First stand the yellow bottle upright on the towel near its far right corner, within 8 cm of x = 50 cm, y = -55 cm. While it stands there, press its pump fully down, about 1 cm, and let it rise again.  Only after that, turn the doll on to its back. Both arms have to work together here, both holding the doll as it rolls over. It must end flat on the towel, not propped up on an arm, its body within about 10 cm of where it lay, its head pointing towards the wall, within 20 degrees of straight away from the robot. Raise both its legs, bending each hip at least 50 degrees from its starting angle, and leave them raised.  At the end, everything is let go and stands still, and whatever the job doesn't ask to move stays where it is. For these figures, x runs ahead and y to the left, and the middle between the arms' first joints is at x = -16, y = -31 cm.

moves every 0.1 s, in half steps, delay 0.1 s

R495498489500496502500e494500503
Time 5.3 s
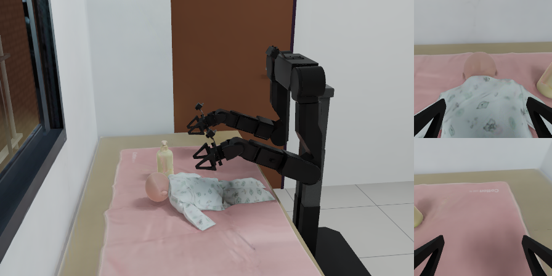C520 R474671754409539489490504599099e589678777 L486665640407534488487500599099e603678644

R482490460499486506500e474498513
R467480418497472512500e447494526
R451474386496460516500e415488543
R452478372498452516500e395478553
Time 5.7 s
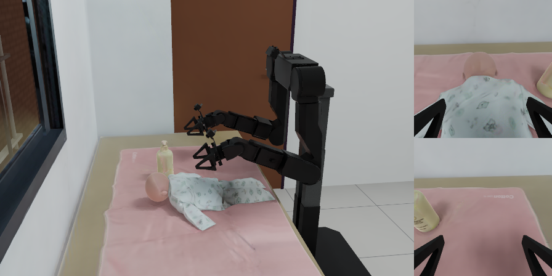C520 R471668742409533475476507597099e583677780 L486665640407534488487500599099e603678644

R463492365502448514500e385468555
R476510373507448511500e383456557
R486528390509450505500e381444559
R491546418512456501500e387434558
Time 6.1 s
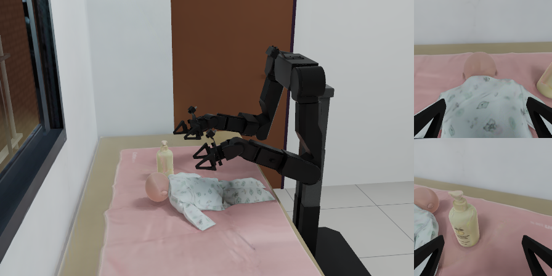C520 R466665710425523438438505578099e559669791 L486665640407534488487500599099e603678644

R492560451514464500500e397428555
R490570485517472496500e414428549
R487570511519480494500e429432544
R480560530517490496500e444438536
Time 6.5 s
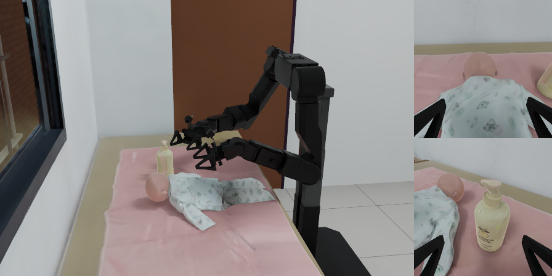C520 R466674702440527425422503563099e543658799 L486665640407534488487500599099e603678644

R482546534512494497500e461450528
R487530529510496497500e476468519
R488514519506500499500e489484509
R491502511
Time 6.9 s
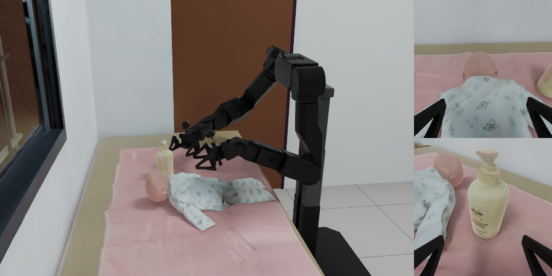C520 R465682705445534424419501559099e535650804 L486665640407534488487500599099e603678644

R493500509
R493500507
R493500509
R493500507
R493498509
R493498507
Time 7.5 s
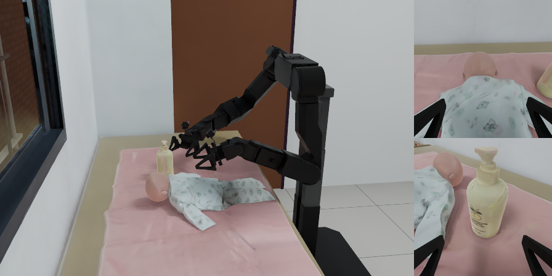C520 R464682705445534424419501559099e535650804 L486665640407534488487500599099e603678644

R498500504
hold
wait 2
R483502476
R465504454
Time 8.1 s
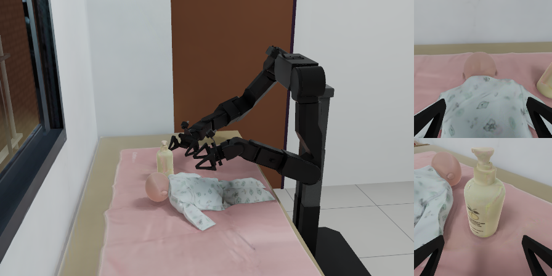C520 R463683707444535425420500559099e534650803 L486665640407534488487500599099e603678644

R471500456
R480496443
R481506452
R473506451
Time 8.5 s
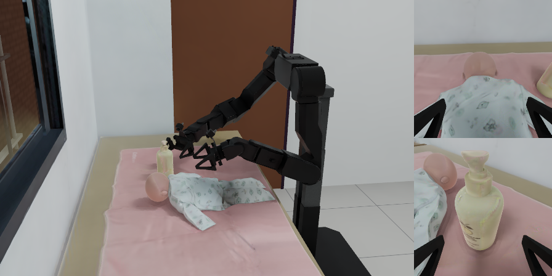C520 R456684700444535425420501560099e529649797 L486665640407534488487500599099e603678644

R486496460
R491500469
R491504473
R490500467
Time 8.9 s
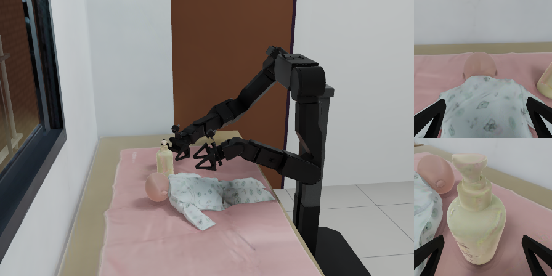C520 R453684696444535425420501560099e526649792 L486665640407534488487500599099e603678644

R492494463
R496496467
R495500471
R497500472500498502500
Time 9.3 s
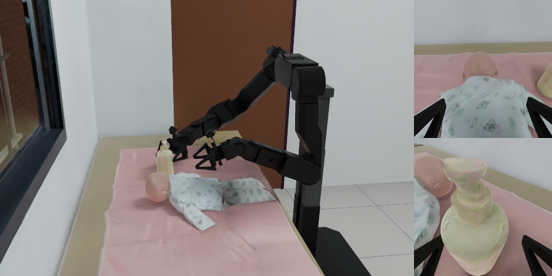C520 R451684693444535425420501560099e524649788 L486665640407534488487500599099e603678644

R495498469
R499496472
R502496478
R504496482
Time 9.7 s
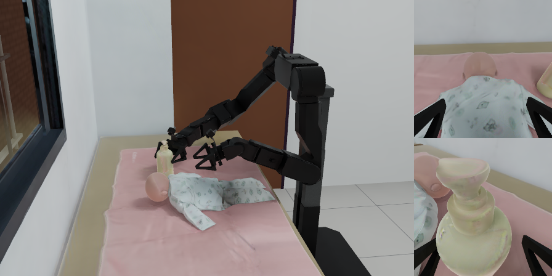C520 R450684691444535425420501560099e523649786 L486665640407534488487500599099e603678644

R504496482
R506496483
R506496483
R506496485
R503498490
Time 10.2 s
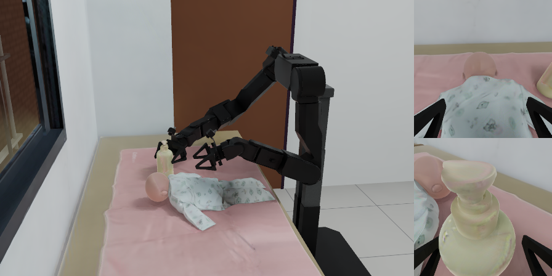C520 R450684690444534425420500560099e523649786 L486665640407534488487500599099e603678644

hold
hold
R500500500500500500460
R500500500500500500460
